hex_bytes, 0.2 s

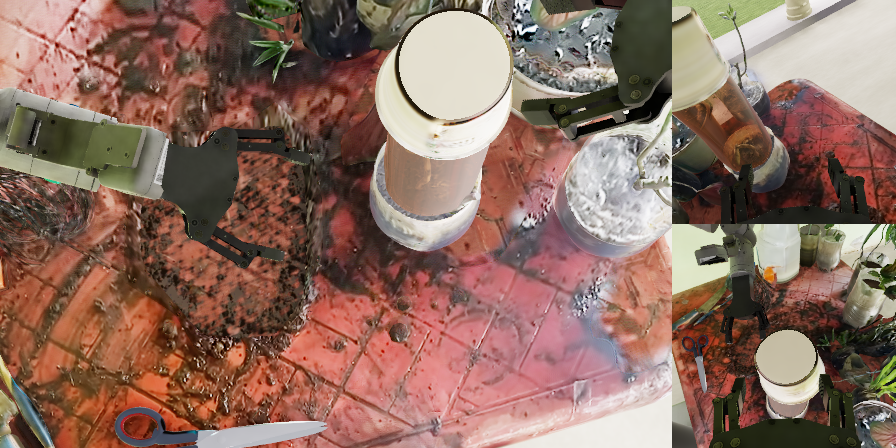R 116 492 265, -84 50 19, 22 1 98, 71. L -64 661 227, 91 38 -16, -27 24 -93, 71. Camera 856, -3 95 30, 100 3 0

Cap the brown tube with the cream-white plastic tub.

7C07F976280080080000E80080080080080080000F
